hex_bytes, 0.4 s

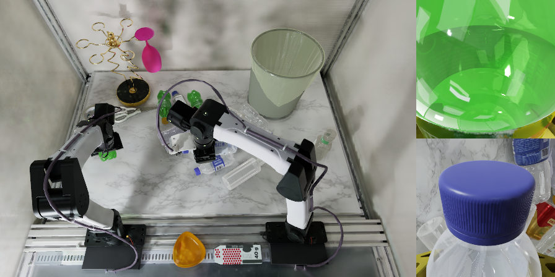R -21 745 397, -4 97 23, -18 -24 95, 57. L -390 867 461, -34 91 23, 88 22 43, 56. Camera 951, 0 87 50, 100 1 0

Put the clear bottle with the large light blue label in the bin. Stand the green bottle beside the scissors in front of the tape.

6D39D970370088E92AD1282D78E8228A596A70FD62
